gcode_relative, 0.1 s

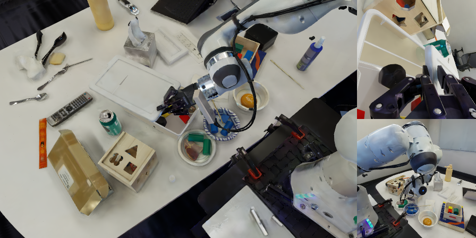R 519 181 129, 37 83 -42, 53 19 83, 20. Camera 151 400 896, 35 -28 -89, -63 -78 0

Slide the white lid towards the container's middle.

G91 G1 X0.1 Y0.4 Z0.3 A0.1 B0.0 C0.0 S0.3
